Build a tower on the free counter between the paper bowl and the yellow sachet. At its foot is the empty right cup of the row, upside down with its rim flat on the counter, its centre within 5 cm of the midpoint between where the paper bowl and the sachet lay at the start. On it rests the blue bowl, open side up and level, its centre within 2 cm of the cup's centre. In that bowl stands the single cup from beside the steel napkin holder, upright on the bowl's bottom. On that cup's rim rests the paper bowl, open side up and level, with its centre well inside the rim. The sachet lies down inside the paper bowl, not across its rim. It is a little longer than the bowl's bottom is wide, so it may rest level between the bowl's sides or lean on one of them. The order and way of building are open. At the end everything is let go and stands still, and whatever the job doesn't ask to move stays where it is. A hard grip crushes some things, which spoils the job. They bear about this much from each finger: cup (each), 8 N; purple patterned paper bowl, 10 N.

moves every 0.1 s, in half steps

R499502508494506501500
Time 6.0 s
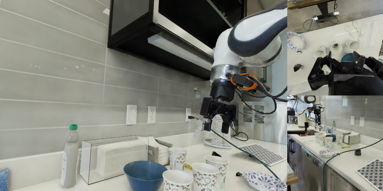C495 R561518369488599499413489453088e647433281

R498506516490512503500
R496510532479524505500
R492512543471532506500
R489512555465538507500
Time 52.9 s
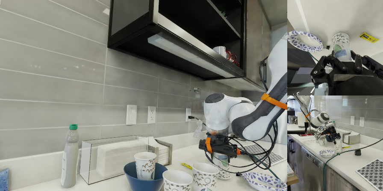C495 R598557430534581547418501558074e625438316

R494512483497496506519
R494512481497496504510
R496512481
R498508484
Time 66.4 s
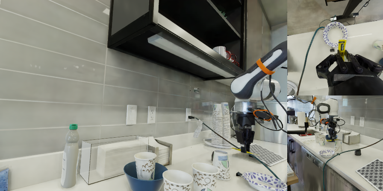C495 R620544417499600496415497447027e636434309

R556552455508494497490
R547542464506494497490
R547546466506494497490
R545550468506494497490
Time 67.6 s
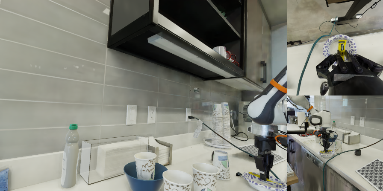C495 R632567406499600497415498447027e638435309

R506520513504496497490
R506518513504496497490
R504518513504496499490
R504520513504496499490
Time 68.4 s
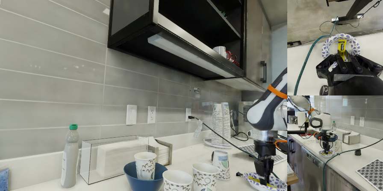C495 R632571407500600497415498447027e637435313

R501500510504496501514
R501500508504496501514
R501500508504496501507
R501502506
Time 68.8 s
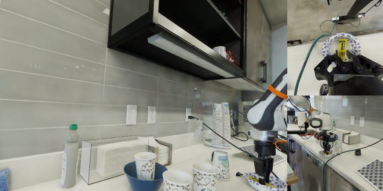C495 R633571407500600499416499446040e637436313

hold
hold
hold
hold
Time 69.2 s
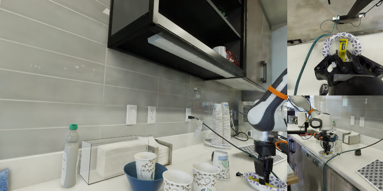C495 R633572408500600500417500445040e637435313

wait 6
R500476500
R500452498
R489414494500498498500
R477380489501498496500
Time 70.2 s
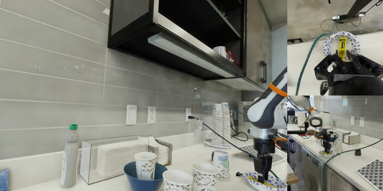C495 R632567409499600501417500444040e637435310

R454382480503494490500
R437398471508494487500
R426422464508494483500
R421442459508494483500
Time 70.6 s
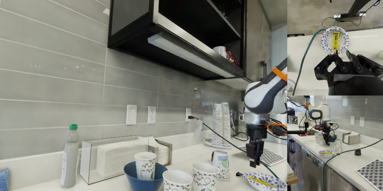C495 R621553408502600506420505441040e638433300

R423454457509494481500
R425456458511494481500
R454466466506498485500
R454468466506498487500
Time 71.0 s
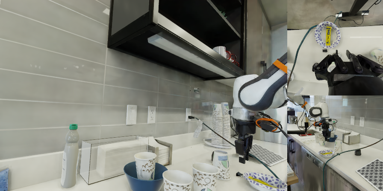C495 R608548404507599511423513438040e637432295

R452468465506498485500
R440468466508498483500
R456472470506500485500
R450472469506500487500
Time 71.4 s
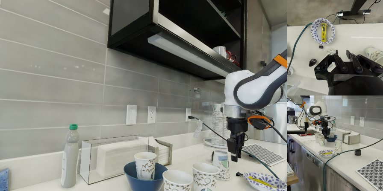C495 R598546401511598515425518436040e636432292

R449470471508500487500
R437468471508498485500
R455472478506500487500
R450472479506500485500
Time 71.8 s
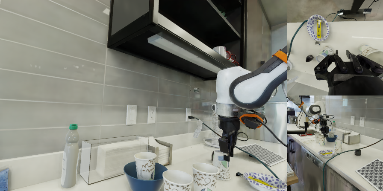C495 R587544397513597518428522434040e635432291

R446470483508500485500
R434470481508500485500
R449476487506502487500
R445480489506502487500
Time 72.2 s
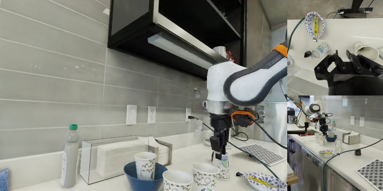C495 R577542393516596522430526434040e633432290

R441482490508502485500
R427482488508500485500
R444484493506502487500
R441484492506502487500
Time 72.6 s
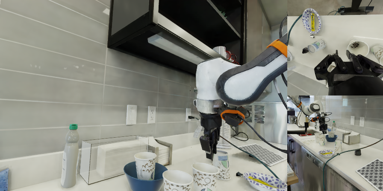C495 R567541390518595525432530433040e631433293

R438482496508502487500
R424482492508502485500
R442484494508502487500
R438486494508502487500
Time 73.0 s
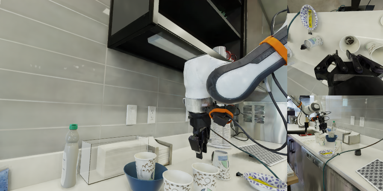C495 R556540387520594527435534432040e627433296

R436488497508502487500
R424486494510502485500
R442488498508504487500
R436490497510502487500
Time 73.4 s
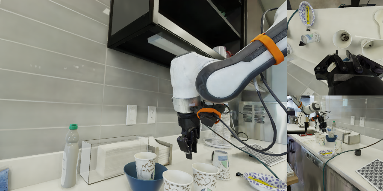C495 R546539384522593530437537431040e623434300

R432492499510502487500
R422492498512502485500
R439492502512504487500
R433494501512502487500
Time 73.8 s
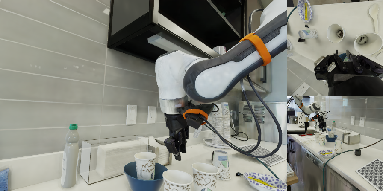C495 R535540381524591533440541431040e618437305

R431496503512502487500
R419498499514502486500
R437496504512502487500
R433502503514502488500
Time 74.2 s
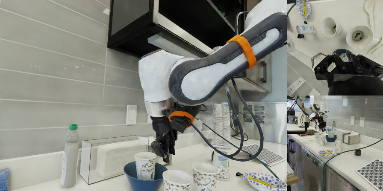C495 R525541378527589536444545431040e611440311

R429504505516502488500
R417506503516502486500
R435502503514502488500
R431506505516502488500
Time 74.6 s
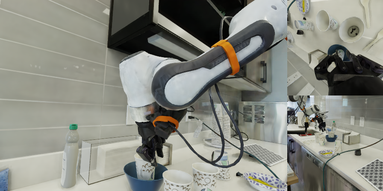C495 R514544376529587540447549431040e603445315

R428510507518502488500
R419512505518502486500
R436508508516502488500
R438510508516502488500
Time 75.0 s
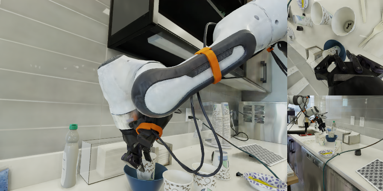C495 R504548373531585544452553431040e594451318

R446508515517504490500
R450506515517504490500
R453504516517504490500
R462500515517504490500
